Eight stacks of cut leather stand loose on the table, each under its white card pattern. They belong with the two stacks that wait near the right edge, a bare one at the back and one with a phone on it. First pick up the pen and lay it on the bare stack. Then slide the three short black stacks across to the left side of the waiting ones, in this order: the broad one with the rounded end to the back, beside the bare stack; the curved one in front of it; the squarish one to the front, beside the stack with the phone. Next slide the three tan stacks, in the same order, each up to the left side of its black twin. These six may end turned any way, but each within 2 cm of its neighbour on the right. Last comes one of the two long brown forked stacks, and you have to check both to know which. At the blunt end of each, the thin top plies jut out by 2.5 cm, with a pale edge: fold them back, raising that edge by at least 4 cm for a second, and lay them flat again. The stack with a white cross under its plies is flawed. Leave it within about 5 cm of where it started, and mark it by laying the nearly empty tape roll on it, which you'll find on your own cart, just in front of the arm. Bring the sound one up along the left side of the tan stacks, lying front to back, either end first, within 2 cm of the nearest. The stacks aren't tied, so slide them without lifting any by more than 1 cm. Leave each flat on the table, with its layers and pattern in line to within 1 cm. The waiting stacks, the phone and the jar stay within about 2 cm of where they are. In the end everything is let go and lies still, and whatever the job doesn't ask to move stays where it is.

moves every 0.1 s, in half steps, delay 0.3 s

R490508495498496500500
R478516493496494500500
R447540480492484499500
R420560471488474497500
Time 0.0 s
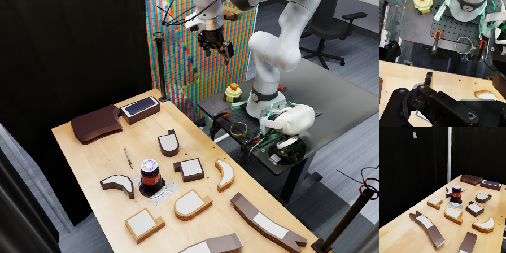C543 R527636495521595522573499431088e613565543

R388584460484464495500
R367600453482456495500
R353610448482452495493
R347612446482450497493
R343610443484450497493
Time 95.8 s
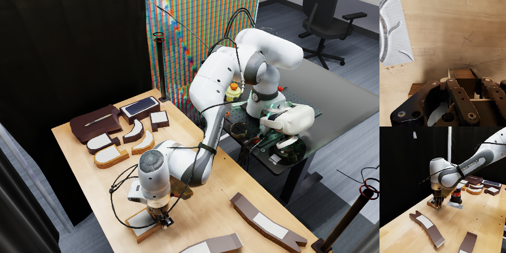C543 R475731375501600501561500421028e539622467

R540474531498494500490
R561474544498492500490
R584480564498490500490
R601484577498488500490
R612486588496486500490
R618486594496486500490
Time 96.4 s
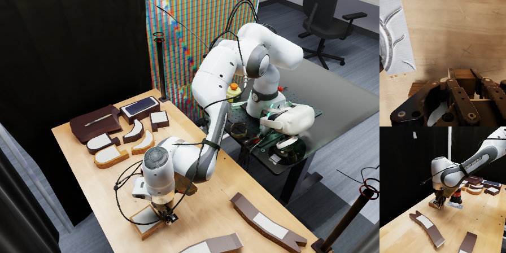C543 R479729379502600502562501421028e541615468

R618486598494486500490
R615486602494486502490
R607486605494488502490
R599486607494488502490
R585486610494492502490
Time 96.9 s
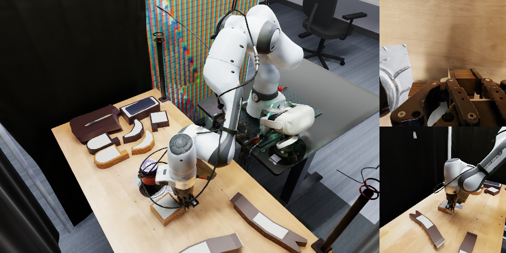C543 R497729394502600503566501425028e547597475

R571484611494494502490
R546484615494498502490
R528484618494500502490
R506484623492504501490
R492486624492504501490
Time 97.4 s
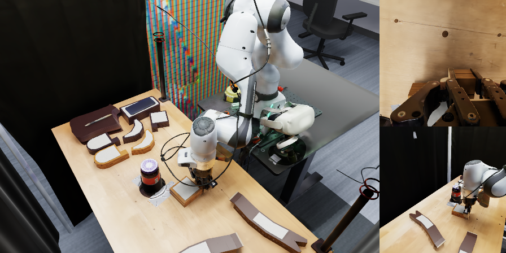C543 R513730414502600504568502427028e554583484

R478486623492506501490
R470488620492506501490
R462488616492506503490
R458488613492506503490
R452488611492506503490
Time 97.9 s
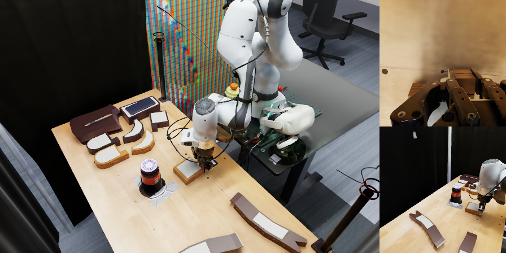C543 R514730439502600504564502424028e556575494

R449488609492504501490
R445488607492502503490
R441490604492502503490
R439490598492500503490
R438492594492500503490
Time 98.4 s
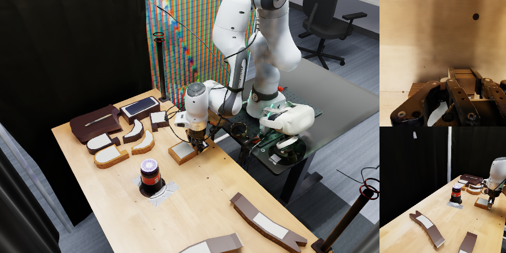C543 R507730463503600504560502420028e556572503

R440492580492498505490
R441494570492498505490
R448496553494496506490
R453498541494496506490
R460500525494496506490
